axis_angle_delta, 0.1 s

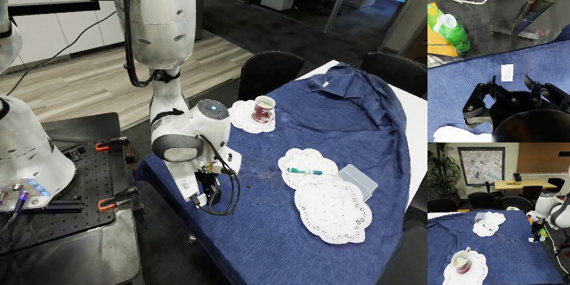R 410 -124 42, -1 1 -100, -15 99 1, 78. Camera 249 -473 677, 31 62 -72, 93 -37 9

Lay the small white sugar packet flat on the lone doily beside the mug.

position: -0.9 -0.4 -1.6; rotation: -0.13 -0.23 0.96 3.0; gripper: 7.8
